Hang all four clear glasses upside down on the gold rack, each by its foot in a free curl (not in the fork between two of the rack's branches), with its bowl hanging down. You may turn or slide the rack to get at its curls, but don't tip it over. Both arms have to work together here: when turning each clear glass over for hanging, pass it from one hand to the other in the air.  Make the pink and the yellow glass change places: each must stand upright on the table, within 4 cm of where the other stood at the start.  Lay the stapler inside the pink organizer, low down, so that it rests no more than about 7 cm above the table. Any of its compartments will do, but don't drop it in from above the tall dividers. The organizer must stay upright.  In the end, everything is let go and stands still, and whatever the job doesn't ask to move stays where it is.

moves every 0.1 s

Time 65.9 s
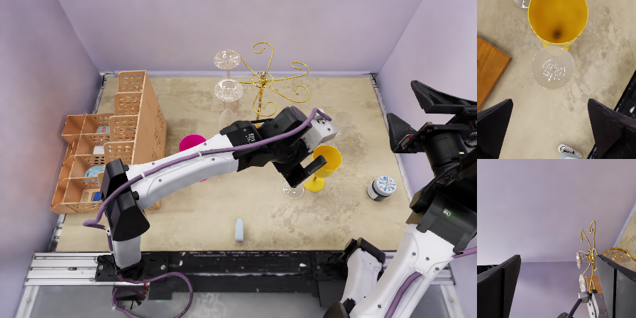C561 R583608341501502600500600498087 L538663333562571533547500412086

R498494498 L498501499
R499498499 L498501499
hold
R502503501
R502503500
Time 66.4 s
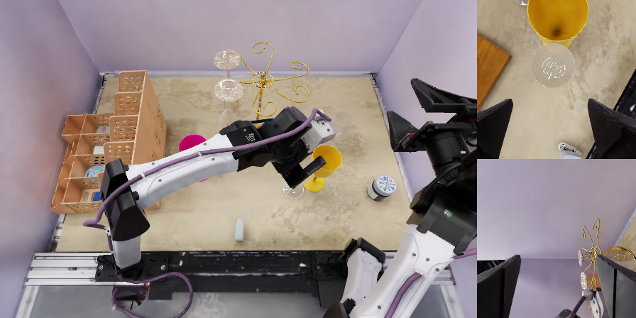C561 R582606340500500600501600500087 L537664333561572532547500412086

R502503500
R502503500
R502503501
R501503501
R501503501
R501503500
R500503500
R500503500
R500503500
R500502500
R500502500
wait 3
L505506502
L510512503501500499500
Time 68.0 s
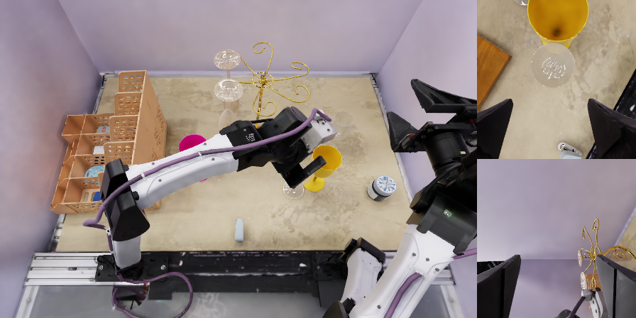C561 R582606340500501600500600499087 L538664333561572532547500412086

L515520505
L519526507
L520532508
L520536509
L519537509
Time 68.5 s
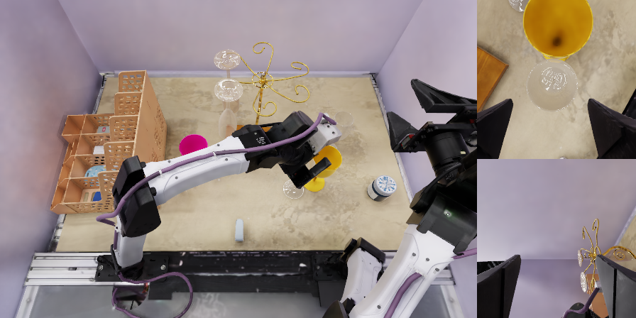C561 R582606340500501600500600499087 L543671336562572533547500412086

L519538508
L516536506
L514534505
L509526503
L505519501
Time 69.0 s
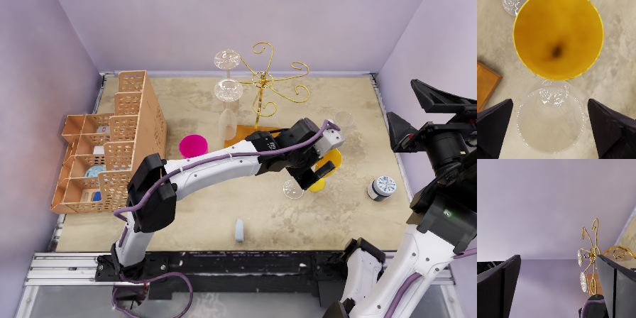C561 R582607340500501600500600499087 L549680339562571533547500412086

L502514499
L501513498
L500513498
L499514498
L498513498499500502464
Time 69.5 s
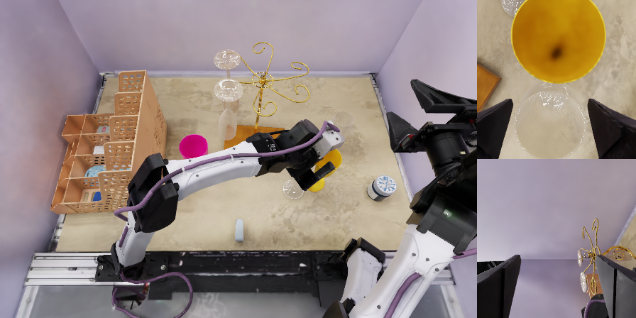C561 R582607340500501600500600499087 L549681339562571533547500412082

L499509499499500501464
L500504500500500501474
L500503500500500500484
L500503500500500501483
L500503501500500501483
